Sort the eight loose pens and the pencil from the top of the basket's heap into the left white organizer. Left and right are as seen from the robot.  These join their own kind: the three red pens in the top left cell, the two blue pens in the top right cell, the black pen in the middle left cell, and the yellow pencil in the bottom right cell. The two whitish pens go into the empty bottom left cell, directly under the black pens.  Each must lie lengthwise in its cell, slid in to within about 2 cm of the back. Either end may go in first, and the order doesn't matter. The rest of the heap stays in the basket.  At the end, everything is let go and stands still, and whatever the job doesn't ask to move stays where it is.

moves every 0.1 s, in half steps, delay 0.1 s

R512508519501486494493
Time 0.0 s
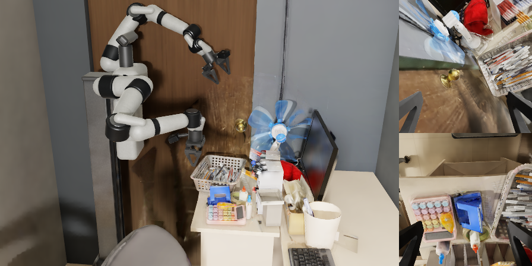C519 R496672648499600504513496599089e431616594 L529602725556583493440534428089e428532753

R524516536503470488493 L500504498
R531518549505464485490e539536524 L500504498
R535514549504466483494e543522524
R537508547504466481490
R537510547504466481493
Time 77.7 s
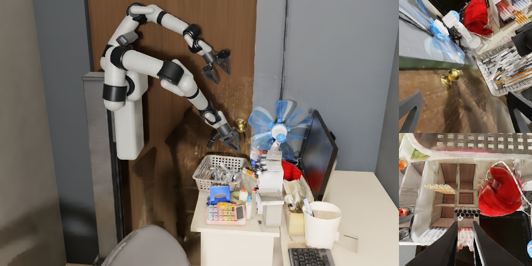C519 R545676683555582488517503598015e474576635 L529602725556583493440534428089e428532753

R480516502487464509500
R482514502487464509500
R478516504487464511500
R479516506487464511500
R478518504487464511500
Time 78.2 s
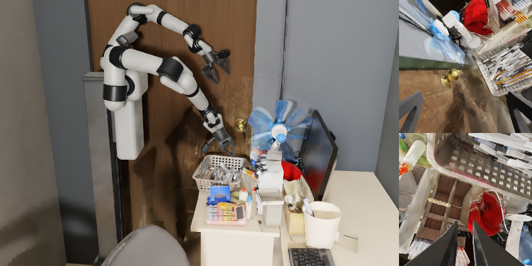C519 R538681681549587493487515598015e474574637 L529602725556583493440534428089e428532753

R478518504487464511500
R478518504485464512500
R477516506485464512500
R477516506487464511500
R476518504487464511500
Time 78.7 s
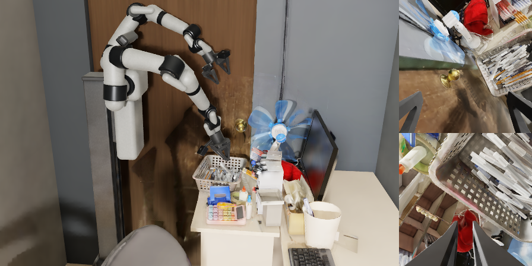C519 R532686681541591496456523587015e475573642 L529602725556583493440534428089e428532753

R476520502485464512500
R476520504485464514500
R476518504487464513500
R478520502487464511500e509514511
R478524500485464512500e509520509
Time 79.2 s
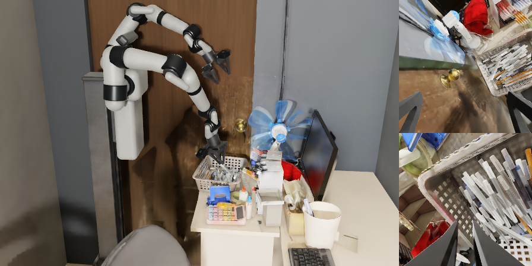C519 R526691681532594496430527566015e477574647 L529602725556583493440534428089e428532753

R476530504487466513500
R475534507487466515500
R476542502485466516500
R478546502485464514500
R486546505489472511500e513548505
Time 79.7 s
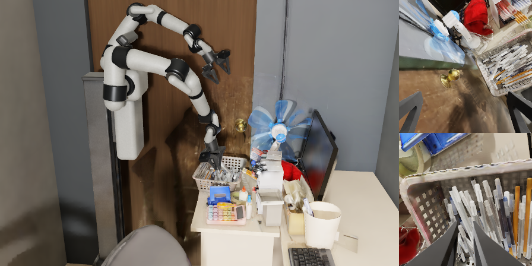C519 R521698680524597492411525538015e479579652 L529602725556583493440534428089e428532753

R492542505493482509500e510550495
R495536507499490506500
R496528496496492504500
R498522498496492504500
R497518506498492504500e503526494
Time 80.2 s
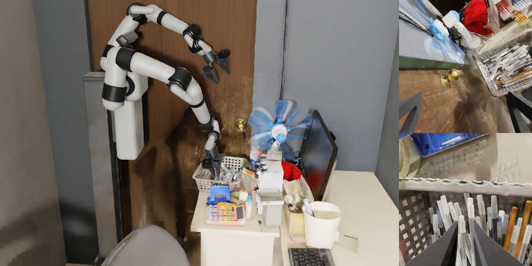C519 R521706680521597490406523525015e481587653 L529602725556583493440534428089e428532753

R496516504498494502500e503526490
R495514507
R495514494498498504500
R500512496496496502500
R500512496496494502500
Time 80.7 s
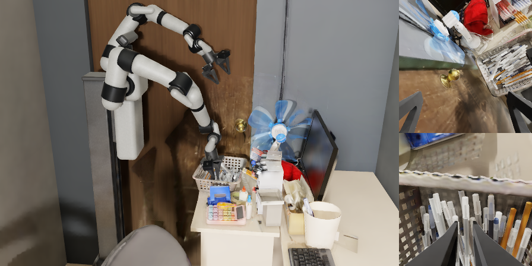C519 R520710681520598490405521522015e481592653 L529602725556583493440534428089e428532753

R496510500e501516494
R496506504e499512492
R496502504
R496502496
R496502498
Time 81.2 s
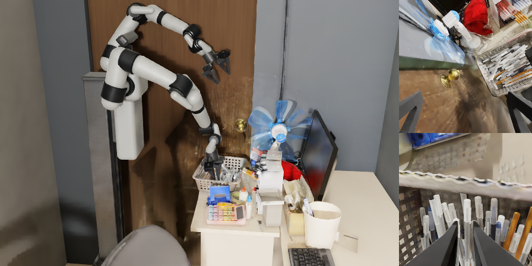C519 R521711681520597489404522519015e482594652 L529602725556583493440534428089e428532753

hold
hold
hold
hold
R502508500
R504514500
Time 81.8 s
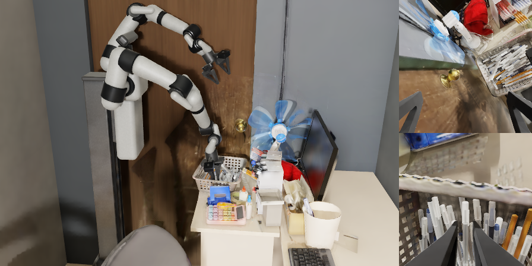C519 R520711681519598489404521519015e482594652 L529602725556583493440534428089e428532753

R504520500
R504520500
R503520506
R503520508
R504520504
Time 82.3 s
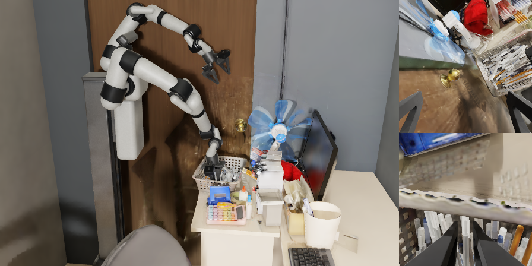C519 R521716679519598488404521520015e482598653 L529602725556583493440534428089e428532753

R504520504
R502514504
R500506504
hold
R502500502500500500495
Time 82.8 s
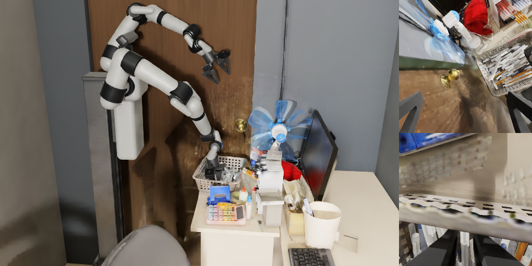C519 R522719680518598488404520520015e482601654 L529602725556583493440534428089e428532753

R502500502500500500495
R502500502500500500495
R500502502500500500495
R500502500500500500495
R500500500500500500495
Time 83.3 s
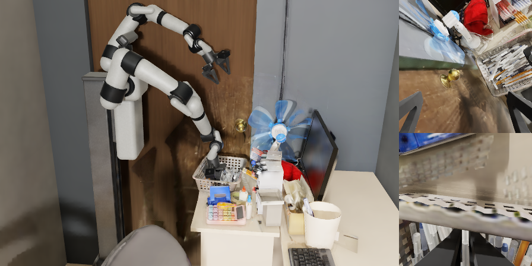C519 R522719680519598488404521520007e482601654 L529602725556583493440534428089e428532753

R498500500502500500495
R500500500500500500495
R500494498500500498509
R498488498
R496484500
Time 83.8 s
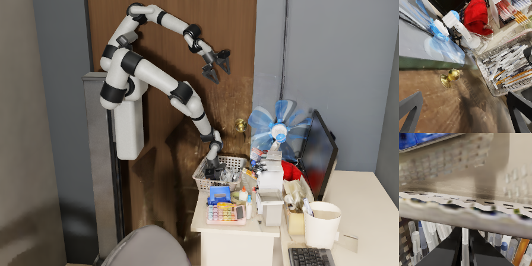C519 R521719681519598489404520519006e482601654 L529602725556583493440534428089e428532753

R501482494
R503488494
R504494496
R504496496
R504496496
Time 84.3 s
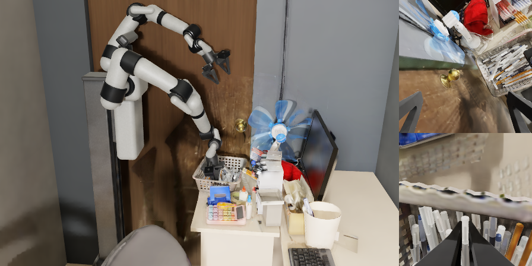C519 R521717681519598490404520518007e482599653 L529602725556583493440534428089e428532753

R504496496
R502496496
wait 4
R500486502
R500472502
R504444502502516502500
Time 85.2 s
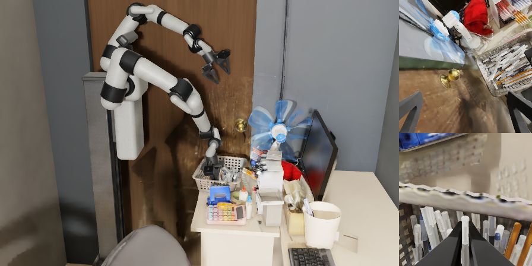C519 R520716681519598489404520519007e482598653 L529602725556583493440534428089e428532753

R504424502502532502500
R508434501502538502500
R506458499504538502500
R500478500504538504500
R496486500502538504500
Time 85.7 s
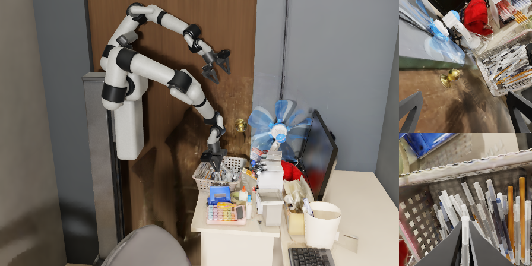C519 R521701682513598488413517546007e481589650 L529602725556583493440534428089e428532753

R499492506504536504500
R498496504504536504500
R498500500504538504500
R498500504504538504500
R498502504505538506500
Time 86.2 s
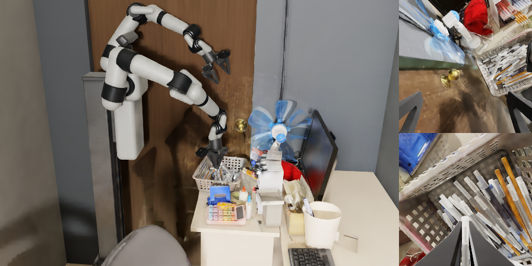C519 R521698684506599489433512573007e481589647 L529602725556583493440534428089e428532753

R498502504504540504500
R500504504504540504500
R501506506504538504500
R503506506504538502500
R503506506504538502500
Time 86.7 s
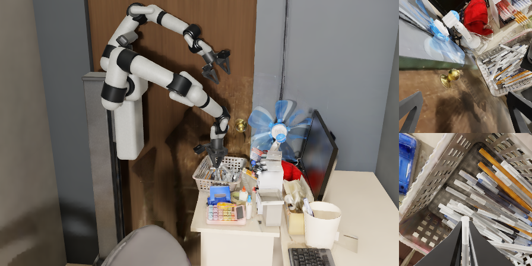C519 R520698686499600492461507592007e481591645 L529602725556583493440534428089e428532753

R504504504504538504500
R505504506506540503500
R506506503504540504500
R506506501504540504500
R511506505504538504500
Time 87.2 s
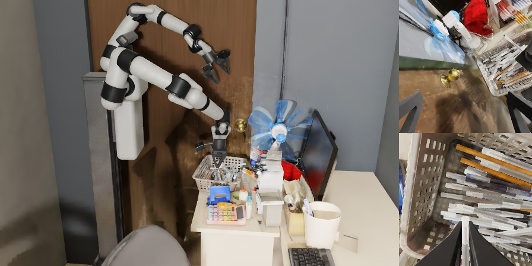C519 R521698688494600497495503600007e480592642 L529602725556583493440534428089e428532753

R516506500504538504500
R538508496505530506500
R563508486502524504500
R547508489500514504500
R540510498
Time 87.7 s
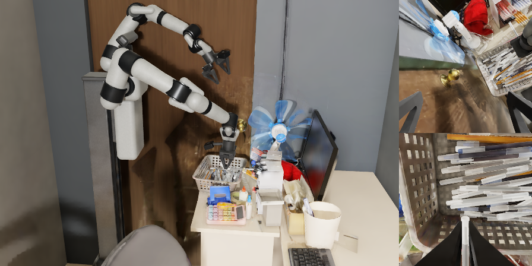C519 R532698684491600502523500597007e481596644 L529602725556583493440534428089e428532753

R551512503
R569508491
R532510499500498504500
R496516519503498506500
R497500528501494494500
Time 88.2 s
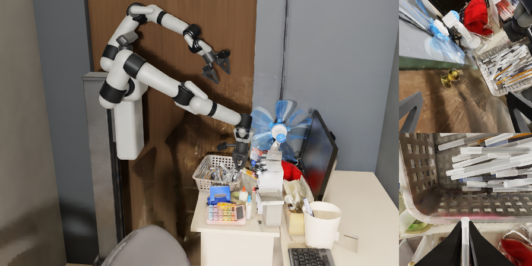C519 R544698682489599503524500597007e485601657 L529602725556583493440534428089e428532753

R496490502497498486500
R506470495493500475500
R511454493492502465500e482426421
R513452485492504463500e479428430
R508462483492502463500
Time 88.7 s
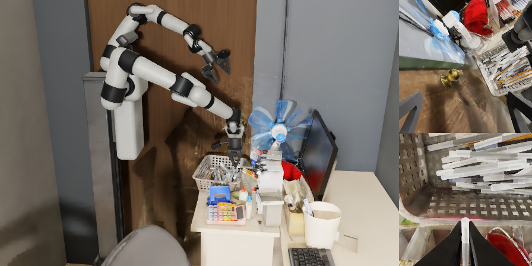C519 R542695686506600499521500598007e482592650 L529602725556583493440534428089e428532753

R507470487492502463500
R503472494492500463500
R506472495492500463500
R508472495490498463500
R508474495490498463500
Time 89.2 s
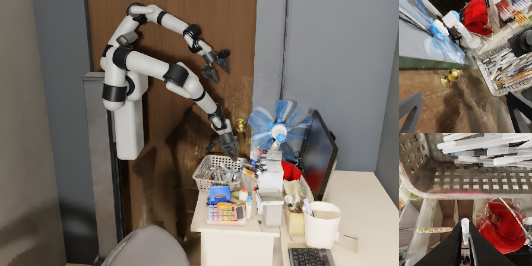C519 R542688685537592491523500597007e478580643 L529602725556583493440534428089e428532753

R504476498492498463500
R504476500492498463500
R502484498494500479500
R502494502497498494500
R505496506
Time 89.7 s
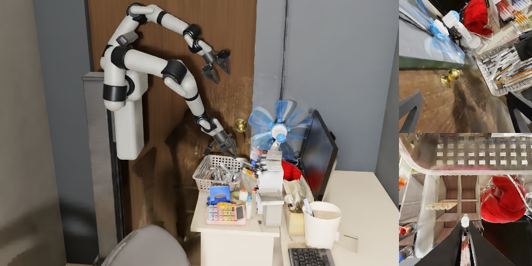C519 R543683683559580486524500597007e477577643 L529602725556583493440534428089e428532753

R503498506
R503498506
R505498506
R502498504
hold
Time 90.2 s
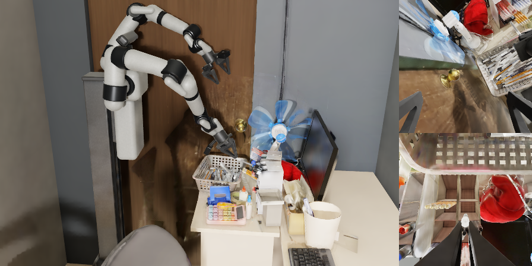C519 R543683683559580486523500597007e477577643 L529602725556583493440534428089e428532753

hold
hold
R510516499
R518534494500500502500
R523542492
R526538495
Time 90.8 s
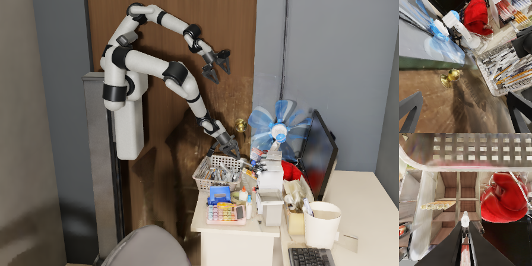C519 R546686682560579485523501597007e478580644 L529602725556583493440534428089e428532753

R534530497502500504500
R534528495
R533528493
R534528495
R518520500502500504514
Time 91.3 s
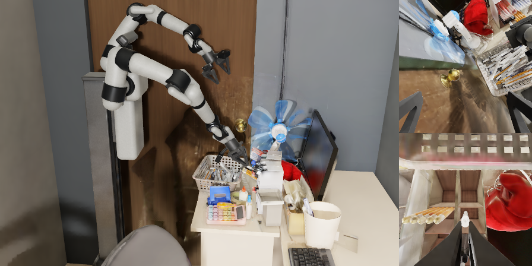C519 R556692679559580486523501597007e480587646 L529602725556583493440534428089e428532753

R502510502502500504508
R494506505
R494506503
R494506503
R494506501
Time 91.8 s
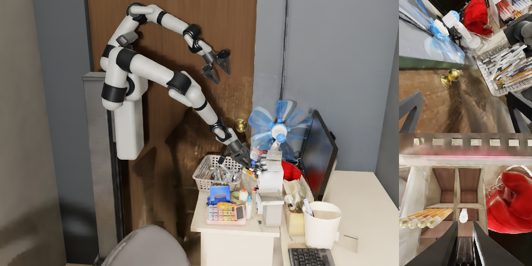C519 R558693679558580486523500597015e480589647 L529602725556583493440534428089e428532753

R496504500
R479488506
R459474510
R454462505
R461458492496504496500
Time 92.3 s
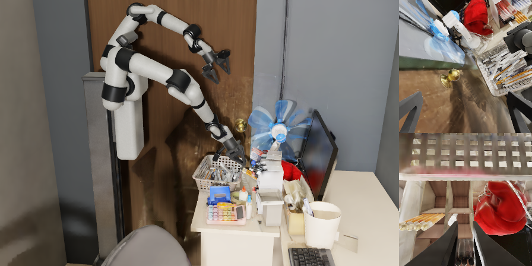C519 R551691685557582490520498598015e480587646 L529602725556583493440534428089e428532753

R480476482496506498500
R497492486
R503498486
R503498486
R501500488
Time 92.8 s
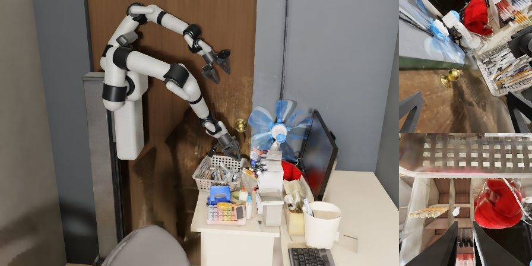C519 R547687685557581489521499598015e478582644 L529602725556583493440534428089e428532753

R501500488
R501500494
R502500496
hold
hold
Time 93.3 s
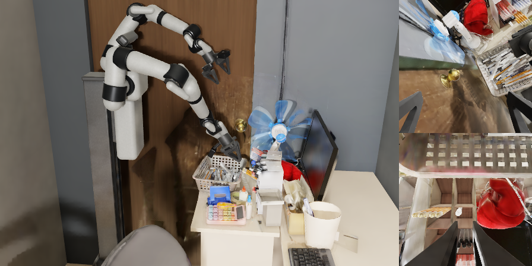C519 R547687684557581487522499597015e478581644 L529602725556583493440534428089e428532753

hold
R492502501494484503500
R482506504489468507500
R477508508487460509500
R479504512489460507500
R481504510489460507500
R477506512489460509500e498496496
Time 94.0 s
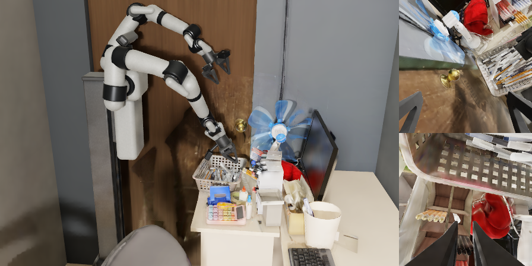C519 R543689682554584493498509600015e477578645 L529602725556583493440534428089e428532753

R477506514489460509500e497498494
R478506516491460509500
R475510509489460509500
R477510506487460509500
R477506514487460509500e500500502
